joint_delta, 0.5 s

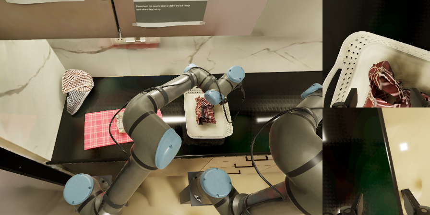R joints -146 -103 -99 -69 91 45, 199 -815 168, 0 0 -100, -98 20 0, 60. L joints -138 -137 -60 -63 100 24, 485 -399 98, 24 -3 -97, -92 -32 -21, 74. Camera -98 -40 1024, 49 -3 -87, -4 -100 1

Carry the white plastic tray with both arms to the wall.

R500500500500500500499 L505509549447499506476
